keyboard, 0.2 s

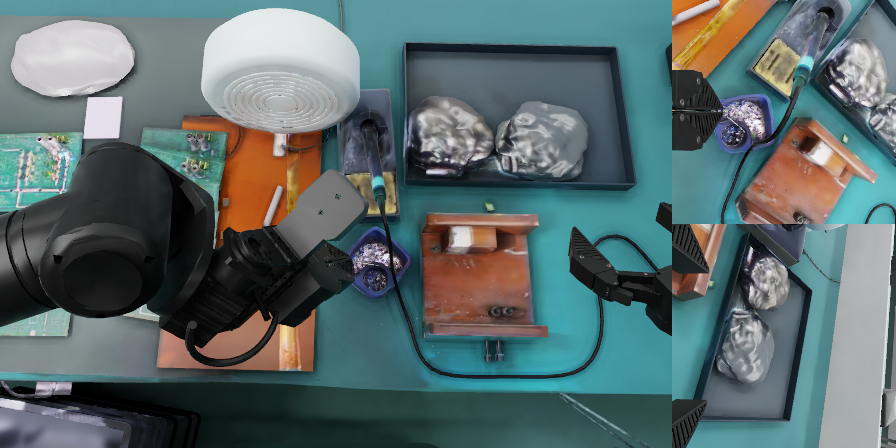R 333 633 199, -23 60 77, 96 1 27, 108. L 8 648 141, 33 91 27, 61 1 -79, 1. Camera 753, 1 96 28, 100 -1 0

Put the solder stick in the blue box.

L> d2 r1 w9 k2 e3 j3 x1
